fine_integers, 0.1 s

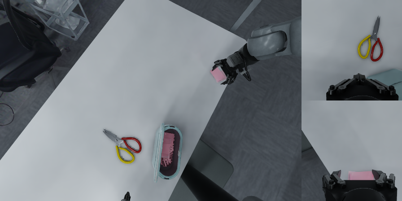R 338 -478 49, 2 3 -100, 92 -39 1, 80. L 357 163 178, 15 -23 -96, 31 -91 27, 0. Camera 436 -37 762, 12 -18 -98, -77 -63 2
33832,-47805,4853,-26074,-17366,-511,8038,35725,16289,17837,28436,4780,1582,0

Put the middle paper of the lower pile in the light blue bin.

34032,-49945,4098,-25938,-17650,-275,8098,35710,16299,17820,28435,4773,1589,0
